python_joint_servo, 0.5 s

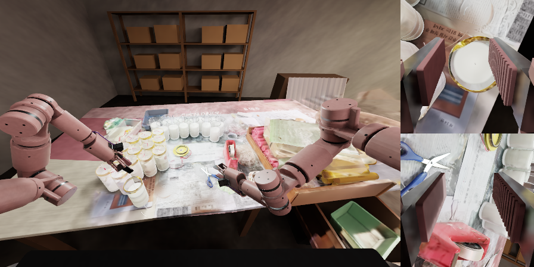R joints -9 85 -11 -108 16 83 12, 475 -82 162, 75 37 -55, 46 30 83, 37. L joints -129 -73 105 -134 -59 128 -16, 432 302 249, 18 -30 -94, -86 -50 -1, 35. Torso joints 135. Base. Camera 53 2 703, 80 0 -60, -1 -100 0
right.servo_j([-0.149, 1.481, -0.197, -1.880, 0.288, 1.453, 0.202])
right.gripper.move(0.037)
left.servo_j([-2.245, -1.282, 1.837, -2.341, -1.035, 2.229, -0.273])
left.gripper.move(0.035)
torso.move(0.135)
base.move(0.000, 0.000, 0.000)

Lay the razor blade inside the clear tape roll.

right.servo_j([-0.194, 1.450, -0.020, -1.451, 0.660, 1.440, -0.242])
right.gripper.move(0.038)
left.gripper.move(0.036)
